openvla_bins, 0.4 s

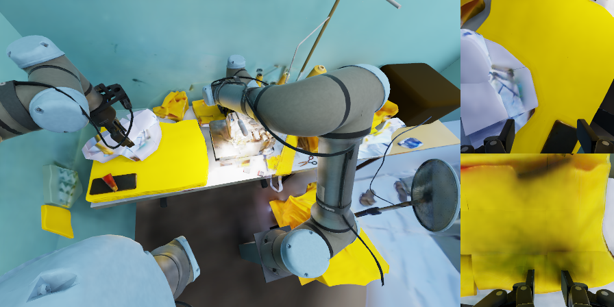R -11 -222 943, -11 48 87, 93 -25 26, 32. L -367 -55 591, 4 45 89, 61 70 -38, 72. Camera 740, 10 -49 -86

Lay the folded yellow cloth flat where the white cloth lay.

128 128 128 128 128 128 92 118 141 121 127 133 142 212
